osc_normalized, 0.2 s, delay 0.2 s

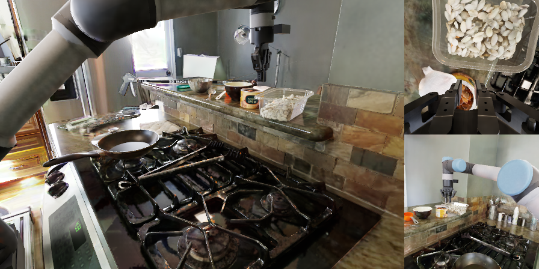R 820 32 286, 3 -6 -100, -93 -36 -1, 20. Camera 172 -536 392, 53 77 -35, 82 -57 -1

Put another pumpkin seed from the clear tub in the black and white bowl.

[-0.026, -0.122, 0.001, 0.026, 0.011, -0.108, 0.53]
